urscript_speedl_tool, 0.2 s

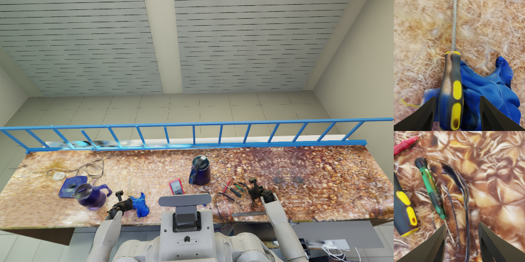R 372 1293 487, -24 82 52, 91 1 41, 35. L -497 1279 400, -4 82 57, 95 -15 27, 47. Camera 1352, -1 78 63, 100 2 0

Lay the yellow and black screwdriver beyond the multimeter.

speedl(in_tool([-0.022, -0.001, 0.061, -0.01, 0.02, -0.01]), a=5) # right
rq_move(153) # right
speedl(in_tool([-0.035, -0.010, 0.050, -0.01, 0.01, 0.03]), a=5) # left
rq_move(120) # left
